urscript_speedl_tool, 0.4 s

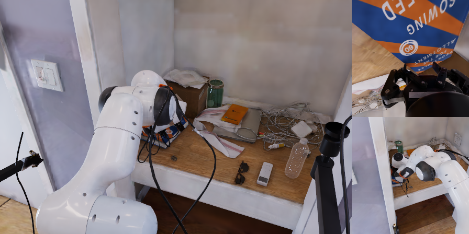R 8 849 1194, 25 84 48, -52 -30 80, 86. Camera 889, 0 56 83, 100 0 0

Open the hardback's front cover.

speedl(in_tool([0.021, 0.048, 0.006, -0.01, 0.02, 0.02]), a=5)
rq_move(6)
